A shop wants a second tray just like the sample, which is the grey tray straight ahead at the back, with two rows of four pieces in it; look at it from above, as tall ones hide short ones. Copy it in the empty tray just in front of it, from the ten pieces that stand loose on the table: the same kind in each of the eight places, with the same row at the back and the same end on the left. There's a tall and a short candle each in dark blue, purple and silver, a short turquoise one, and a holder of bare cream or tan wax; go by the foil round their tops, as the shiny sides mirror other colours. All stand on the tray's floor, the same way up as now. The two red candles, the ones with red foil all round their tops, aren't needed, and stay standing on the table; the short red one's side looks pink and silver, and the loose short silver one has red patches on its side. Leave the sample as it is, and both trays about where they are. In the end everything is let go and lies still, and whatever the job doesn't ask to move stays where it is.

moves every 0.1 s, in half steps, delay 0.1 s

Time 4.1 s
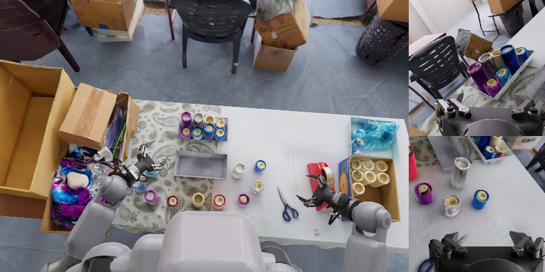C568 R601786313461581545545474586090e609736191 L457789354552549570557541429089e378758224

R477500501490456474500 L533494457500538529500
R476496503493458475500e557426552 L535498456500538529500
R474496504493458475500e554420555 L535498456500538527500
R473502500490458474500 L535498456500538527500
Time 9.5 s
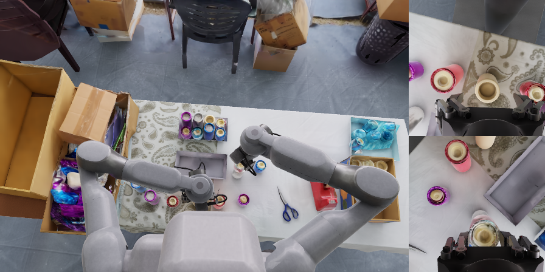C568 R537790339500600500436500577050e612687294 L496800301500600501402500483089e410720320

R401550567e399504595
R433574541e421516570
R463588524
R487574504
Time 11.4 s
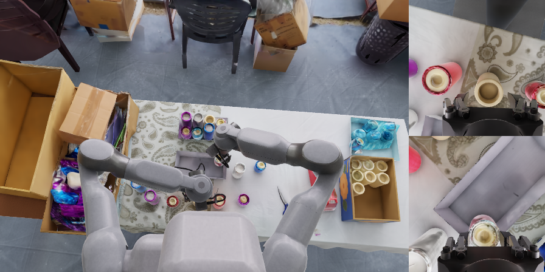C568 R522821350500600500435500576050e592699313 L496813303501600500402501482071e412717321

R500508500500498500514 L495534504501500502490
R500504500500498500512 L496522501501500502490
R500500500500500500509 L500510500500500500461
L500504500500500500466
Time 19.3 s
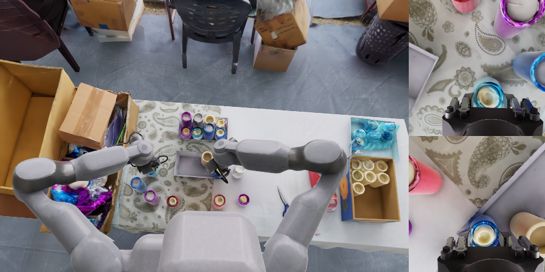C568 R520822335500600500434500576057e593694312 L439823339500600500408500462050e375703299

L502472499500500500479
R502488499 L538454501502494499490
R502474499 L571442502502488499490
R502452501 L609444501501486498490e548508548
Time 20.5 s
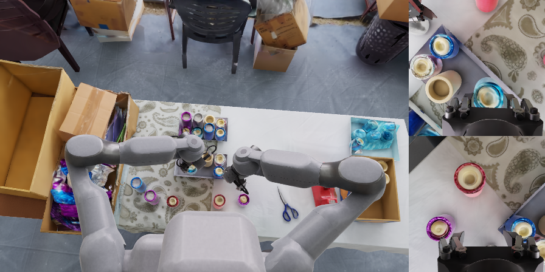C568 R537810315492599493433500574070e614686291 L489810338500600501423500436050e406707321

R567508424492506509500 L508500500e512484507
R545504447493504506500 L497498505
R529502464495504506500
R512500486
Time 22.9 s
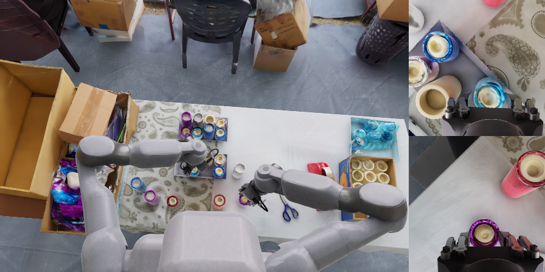C568 R548817301488599488434502575048e625690276 L490822338499600500424500435060e411712322

R475392522 L501452502
R457392532 L500438500
R426412547 L481444485502500499510
R405432558 L460456470502502499510
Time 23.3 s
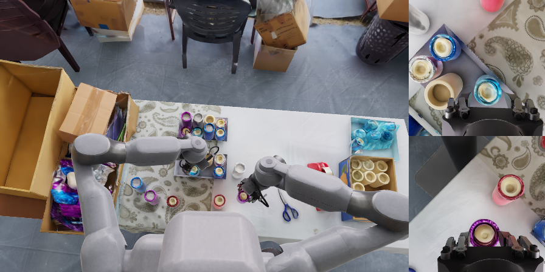C568 R540797305486598488436501577048e623685277 L488811338500600501424501435063e406707320

R393456561 L430464448498502499507
R387472561 L412466437
R384490558 L403470427
R382500558 L404472424
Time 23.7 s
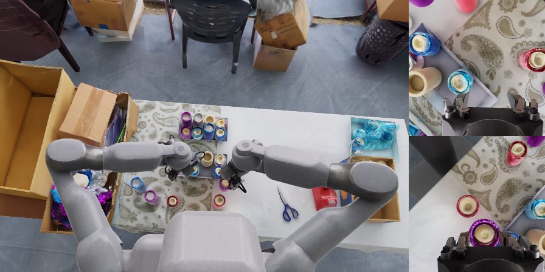C568 R518790318487599489436500577048e607679296 L471805326500600500424500435070e390702311

R381512556 L404474424
R381520556 L404476424
R383532554 L412480428
R384540551 L422484436
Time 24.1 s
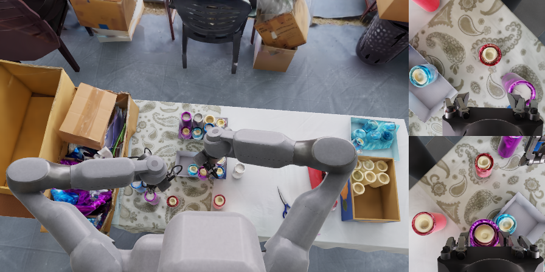C568 R496794330487599490435499576048e587682313 L451800312500600500424500435070e372697295

R396548542 L446490453
R406552536 L468494470
R435540521 L486496488
R456528513 L494498495
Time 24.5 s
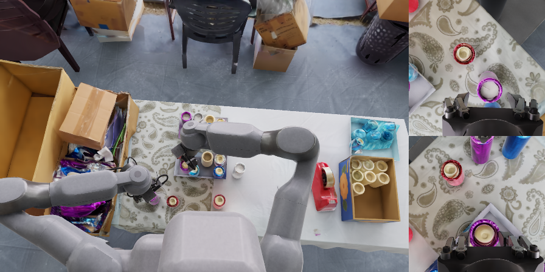C568 R479803338487599489435500576048e570688322 L443799306500600500424500435070e364696283

R477512507 Le503488503
R490504501 Le504488505
R496500499
R496498499
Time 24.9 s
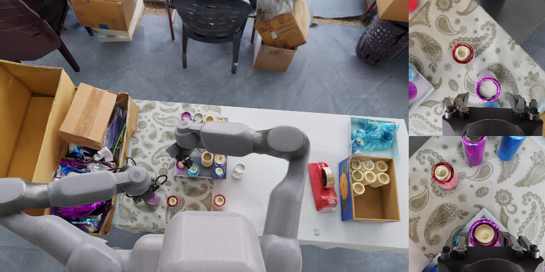C568 R477805339487599489435500576048e566690323 L443799306500600500424500435070e363695283

R496498499
R496498499
hold
hold
hold
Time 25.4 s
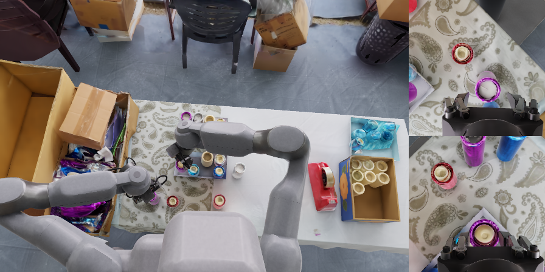C568 R477805339487599489435500576048e566690323 L443799306500600500424500435070e364695283

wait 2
R498516501 L501512498
R498530501 L501522498
R501554498 L498540499
R503570497 L498550501
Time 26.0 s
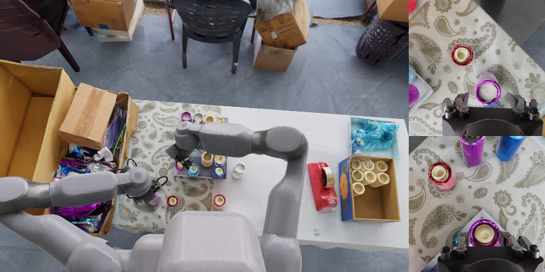C568 R476810339486599490434499575048e565694323 L444803306501600501424501436070e364696285

R503566497 L497546497
R503554497 L498538499
R502534501 L496526501501500502491
R504522499e502528499 L496518501501500502491
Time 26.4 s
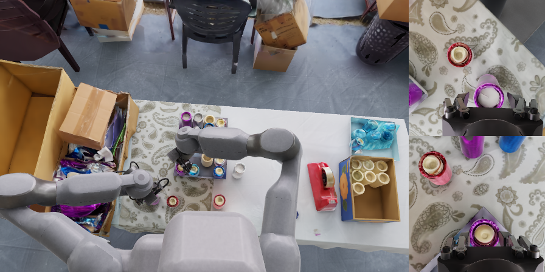C568 R476821338487599489434499575048e563700324 L443810306500600500424500435068e366699287

R502512501500500500514e506522498 L498510501500500500461
R502506499498502501513 L498504501500500500465
R506502505498502501511 L498502501500500500477
R505500503 L498502501501500502481e497510497
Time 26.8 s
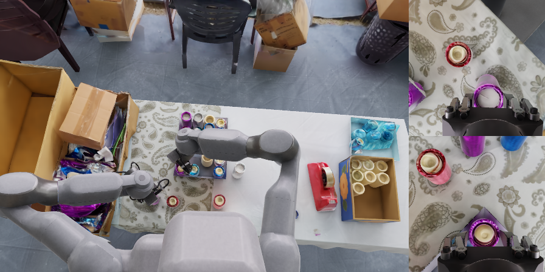C568 R475822338486598489434499575060e563702324 L443811306500600500424500436048e366699287

R507486502 L500488500501500502481
R504472501 L501474502500498500481
R512446505501500498500 L518454526
R522426504 L534444550
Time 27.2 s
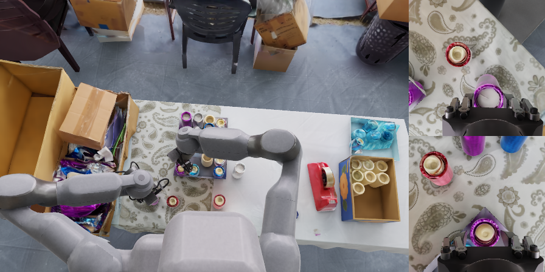C568 R477817338487599488434501575060e566699323 L444807306499600499424499435048e367698289

R562426504505502496510e565450480 L552440583
R600436506507502496510e591448469 L562442596
R623452501505502494507 L568448609
R632464502507502494500 L568456609
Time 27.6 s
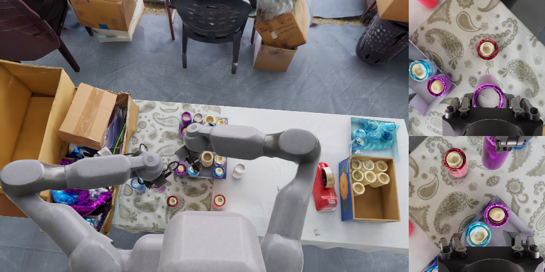C568 R492804337490599492434500575070e579690318 L456796323500600499424499436048e377695300

R635474499506502492500 L569466611
R637478497506502492500 L571474612
R635482499507502494500 L564488604
R637486497507504494500 L559500593e578486550
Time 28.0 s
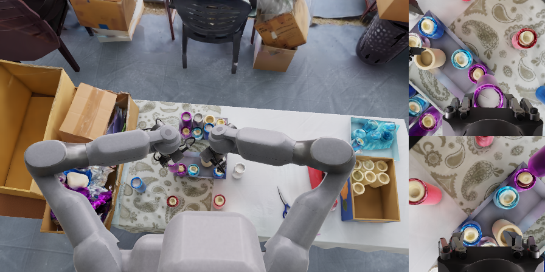C568 R519800337495600496433499574070e597683307 L471791344500600501423500436048e391692313

R626490496504504493500 L540508563e558484533
R615494495505504494500 L522506546
R581496499503504497500 L508504521
R553498495501502498500 L504502505
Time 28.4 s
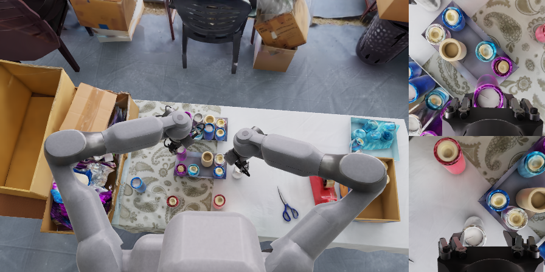C568 R540799336499600500434500576070e609680296 L476792354500600501424500435048e400690318

R525498499 Le504488501
R510498497 Le504488501
R504500499
R504500499
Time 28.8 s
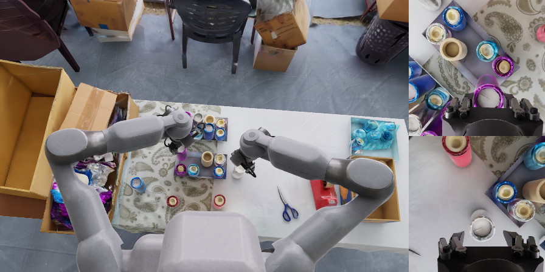C568 R543799336500600501434500575070e612680293 L476792353500600500424500435048e401689318

R504500499
R504500499
hold
hold
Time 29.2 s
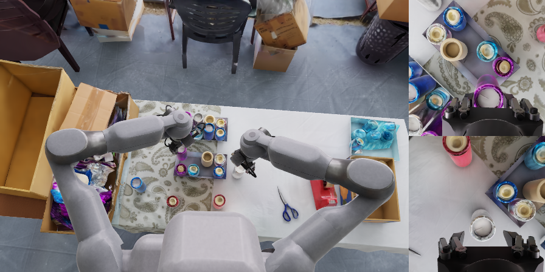C568 R543799336500600500434500575070e612680293 L477792353500600500424500435048e401690319

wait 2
R502512499 L502516499
R502522499 L503532497
R501540498 L501558496
R499554498 L499572496
R499550496 L497568497
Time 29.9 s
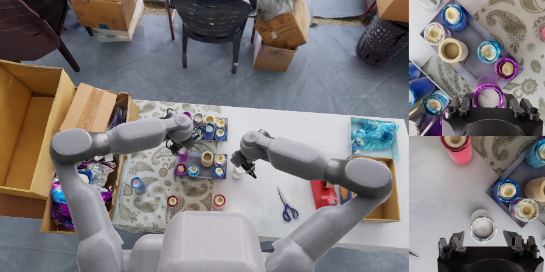C568 R544805336500600501434499575070e611682294 L477802353500600501424501435048e403694320

R501542496 L496554499
R500528500500502500491 L499534502
R499518498500502500491 L498522501
R498510501500500500461 L500512500500502500514
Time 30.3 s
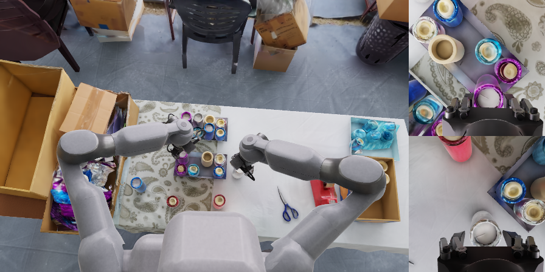C568 R544811336500600501435499576063e610685296 L477810353500600500424500435048e404698320

R498506501500500500465 L498506501500500500513
R498504501500500500477 L500504500500500500511
R498504501500500500480
R498488501500500500480 L499488498
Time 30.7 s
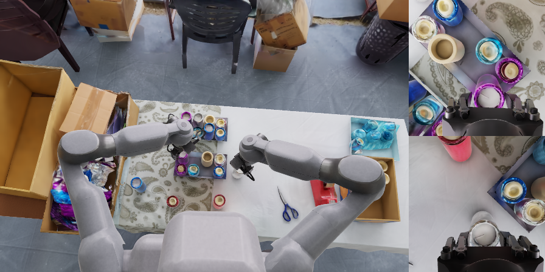C568 R544811336500600501435499576049e611685296 L477810354500600501424500435060e404698320

R498472501500500500480 L499474498
R490436503 L500452500
R482410510 L498438501
R443404527 L477450486502500499510
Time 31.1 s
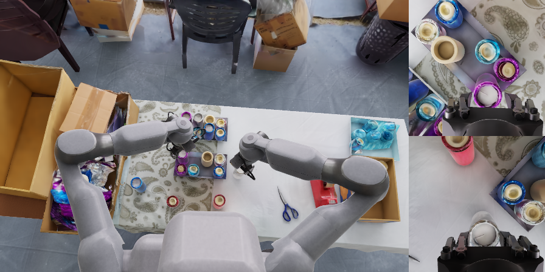C568 R543801335501600499435501576049e609681296 L477802353500600500424500436060e401695319

R411410537 L455468470502500499510
R385424543 L423486444498500501507
R378438545 L405492433
R371452545 L398498424
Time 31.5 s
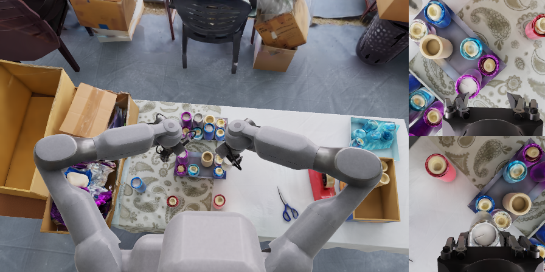C568 R523786342500600500436500577049e598675303 L462798345500600501424500435070e388691310

R368460541 L400500424
R375472535 L399502422
R381480534 L399504422
R413490524e413484530 L410504429
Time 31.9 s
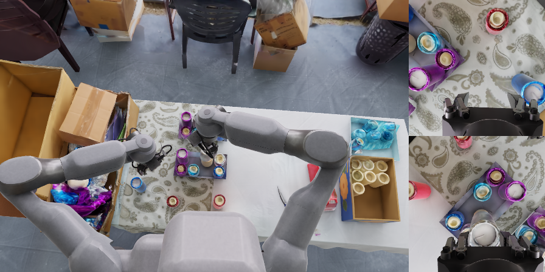C568 R500780350500600500435500576049e580672314 L441798330500600501424500435070e370690292

R441496513e436482517 L418504435
R476498509 L443504455
R491496505 L466502469
R497496503 L485500486
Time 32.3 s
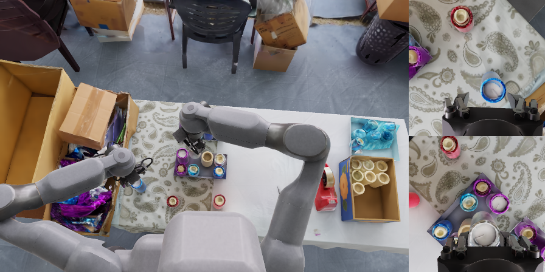C568 R493780351500600500435500576049e571671317 L428799321500600500424500435070e360692276

R497496503 L496500495
R496498501
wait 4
R501510502
R503522503
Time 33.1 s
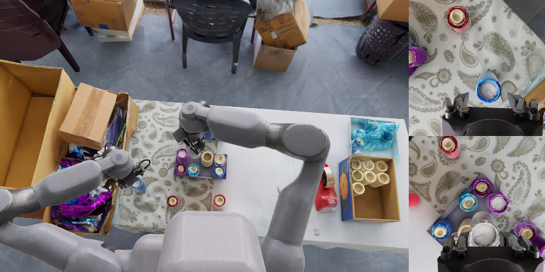C568 R492780352500600501435499576049e571671317 L427799320500600500424500435070e359692274

R504554501 L498512499
R503578497 L498524499
R503588491 L497542497
R502588491 L497552497
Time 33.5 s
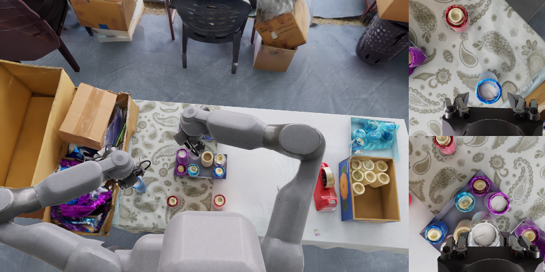C568 R492792353499600501435499576049e569677320 L427803320500600501423501436070e360693275

R503580495 L496548495
R503572495 L497538497
R503556495 L498526499500500500490
R501546496 L498518499500500500490
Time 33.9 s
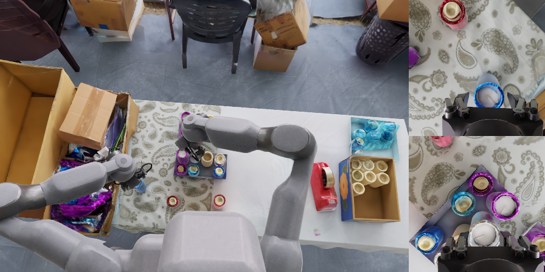C568 R493806353500600501435499576049e567685322 L427810320500600501423500436067e361694278

R501532498 L499510498500498500461
R501522498 L500504500500498500466
R501512498498498499514 L500502500500500500478
R499506498498498499513 L500502500500500500481
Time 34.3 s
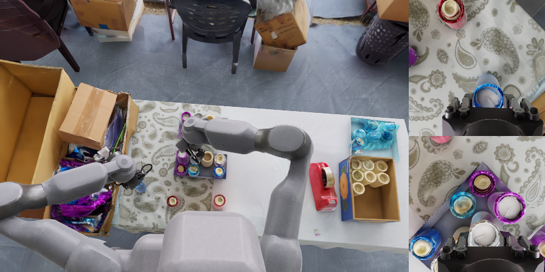C568 R493810353500600501435499576050e567688323 L427811320500600501424500436049e361695278

R501504498500500500510e504514501 L500490500500500500480
R501504496e508514500 L500478500500500500480
R502488493 L527462507
R503472495 L552454514
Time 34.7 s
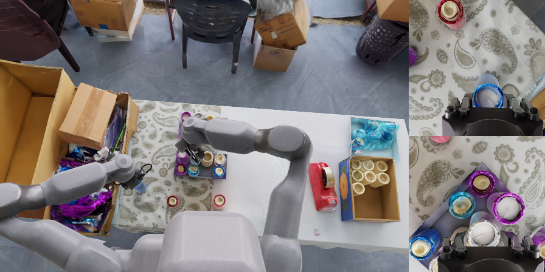C568 R492810352500600500434500575060e567688322 L428808320499600500424499435049e363694281

R504448501 L584450523
R507436502 L602450526
R539444497502500499510 L611454529e564496589
R571458487502500499510 L611458529e572500587
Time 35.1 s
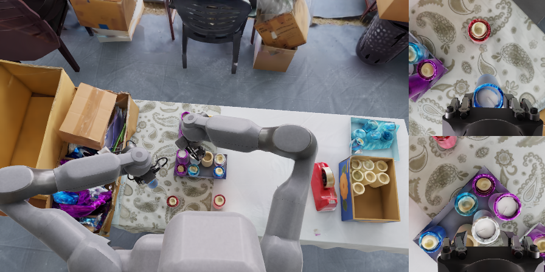C568 R495799352500600500434500575063e573682319 L448798324499600501423500436049e372691295

R610468477500502500507 L614464526
R630470474 L615464530
R639474471 L614468531
R639478471 L615470530
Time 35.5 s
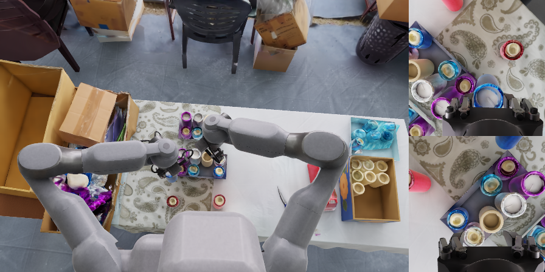C568 R518793346500600500434500575070e591677309 L471791329500600501423500436049e390689311

R639482469 L615476530
R639482469 L617478530e612480552
R629484472 L607484529e606476539
R620486475 L593486533
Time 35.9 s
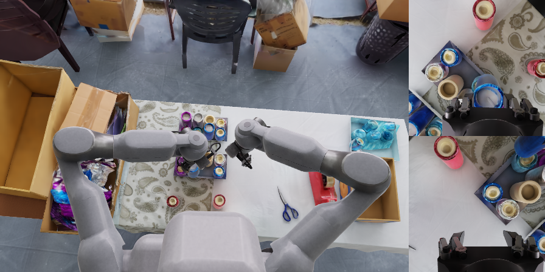C568 R544790340501600500433500575070e610675293 L495787334500600500423500436049e410688322

R584492481 L563492523
R554496486 L541496513
R525498493 L516500506
R510500497 L507498502e511488501
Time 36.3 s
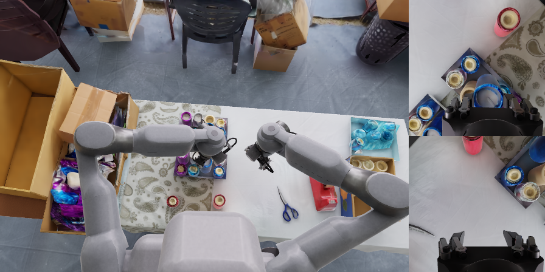C568 R557789338500600500435500576070e619676281 L504786337500600501423501436049e421686325

Le506486498
L501498504
hold
hold
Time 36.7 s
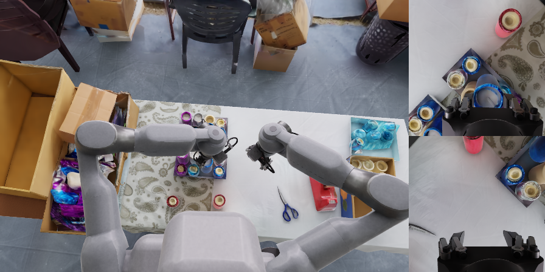C568 R557789337500600500435500576070e619676281 L505786337500600501423500436049e422685325

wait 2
L501512498
L503526497
L501556496
L499578498
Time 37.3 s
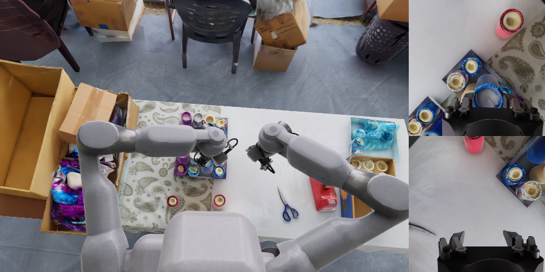C568 R557789337500600500435500576070e619677281 L506791337501600501423501436049e423689326

L495582497
L495574497
L498558501
L498546501
